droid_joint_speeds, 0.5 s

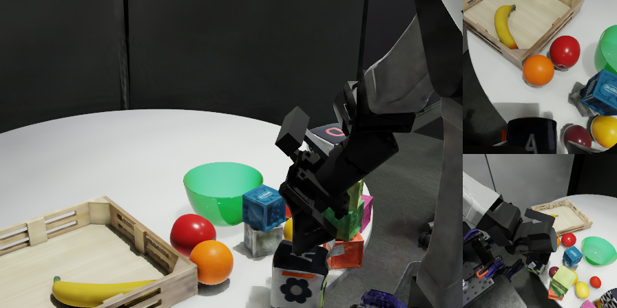R joints -53 92 51 -28 -38 -64, 250 -207 113, 66 15 -74, 29 -95 6, 74. Camera -28 484 570, 46 -79 -41, -86 -50 0

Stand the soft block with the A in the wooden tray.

[0.00, 0.15, 0.00, 0.00, 0.00, 0.00, 0.00]
